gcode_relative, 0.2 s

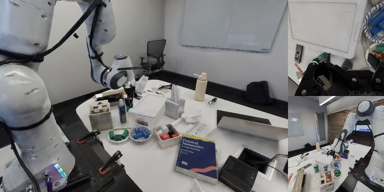R 519 151 201, 32 16 -93, -83 -42 -36, 88. Camera 3 -486 658, 62 64 -45, 71 -70 -3

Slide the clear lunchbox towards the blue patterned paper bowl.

G4 P0
